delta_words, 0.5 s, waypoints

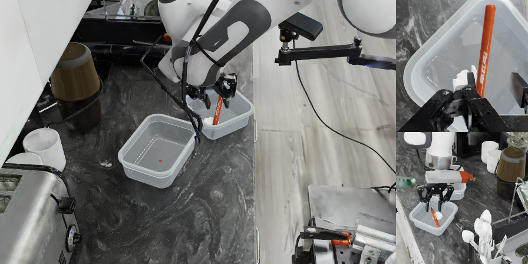R 45 713 893, 27 94 19, 95 -23 -21, 44. Camera 779, 0 67 74, 100 1 0

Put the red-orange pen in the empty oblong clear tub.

R right 3 down 28 away 11 tipaway 1 tipright 1 open 1
